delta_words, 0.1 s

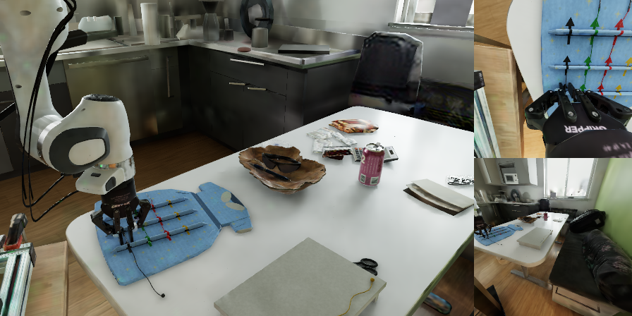R -265 550 695, 0 100 0, 89 0 46, 20. Camera 572, 0 44 90, 100 0 0

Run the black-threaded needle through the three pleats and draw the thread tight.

R right 1 down 2 away 1 tipaway 0 close 1
